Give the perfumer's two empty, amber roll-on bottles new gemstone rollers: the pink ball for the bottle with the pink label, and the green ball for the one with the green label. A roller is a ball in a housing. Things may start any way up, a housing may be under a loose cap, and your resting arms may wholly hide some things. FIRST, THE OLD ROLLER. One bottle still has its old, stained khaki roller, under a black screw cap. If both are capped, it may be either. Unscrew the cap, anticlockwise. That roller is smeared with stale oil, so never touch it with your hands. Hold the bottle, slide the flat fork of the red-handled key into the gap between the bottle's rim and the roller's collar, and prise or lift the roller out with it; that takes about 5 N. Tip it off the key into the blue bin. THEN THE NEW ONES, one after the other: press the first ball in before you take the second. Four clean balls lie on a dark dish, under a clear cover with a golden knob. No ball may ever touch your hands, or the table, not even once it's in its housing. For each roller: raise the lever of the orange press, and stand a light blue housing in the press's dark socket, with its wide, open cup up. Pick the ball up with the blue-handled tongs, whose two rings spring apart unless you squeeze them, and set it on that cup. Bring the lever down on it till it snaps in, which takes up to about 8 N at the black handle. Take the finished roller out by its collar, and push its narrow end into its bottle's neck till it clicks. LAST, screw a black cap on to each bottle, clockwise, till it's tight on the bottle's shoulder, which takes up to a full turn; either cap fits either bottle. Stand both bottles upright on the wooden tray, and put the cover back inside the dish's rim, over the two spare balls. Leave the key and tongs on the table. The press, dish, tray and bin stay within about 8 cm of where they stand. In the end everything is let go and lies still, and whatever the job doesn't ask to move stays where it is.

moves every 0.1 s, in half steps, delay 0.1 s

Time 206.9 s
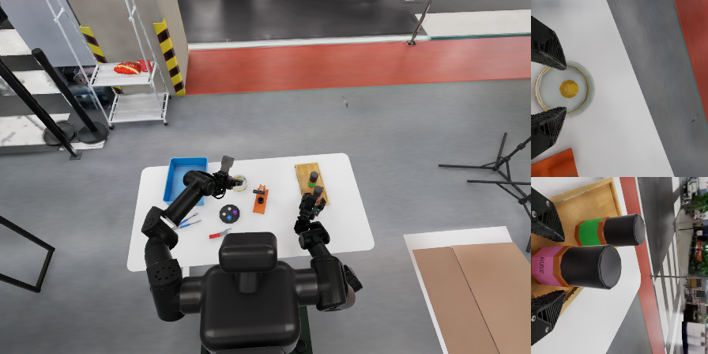C557 R571843439542538582589499455059e573791308 L464828454524577560593500463046e408759348

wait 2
L503514505
L504530509
L509548516
L510556522
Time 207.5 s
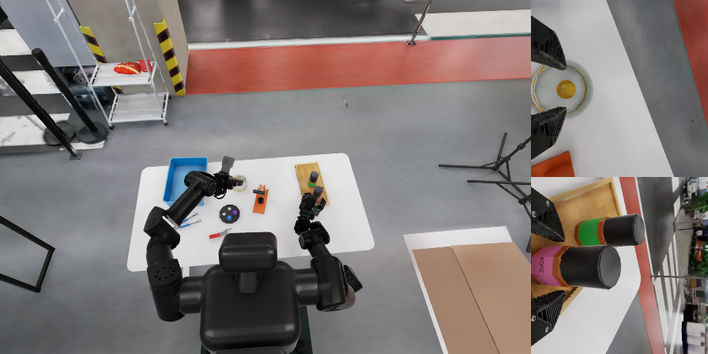C557 R571843439542538582589499455059e573791308 L465833456524576560593500463046e411760349

L512548524
L509536523
L503518515500500500460
L498508504500500500460
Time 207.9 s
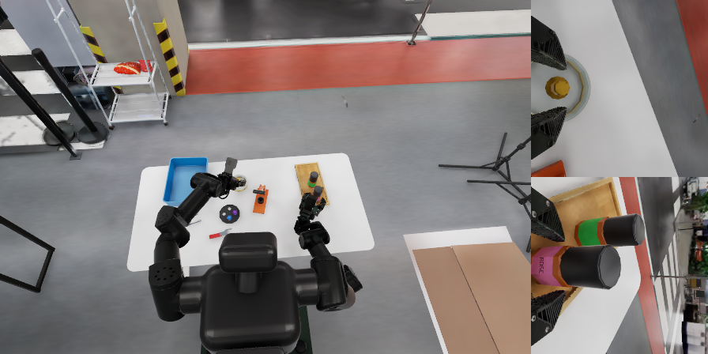C557 R571843439542538582589499455059e573791308 L467841460525576560593499463038e418760351

L496502501500500500462
L498500501500500500481
L497502500500500500483
L499502498500500500483
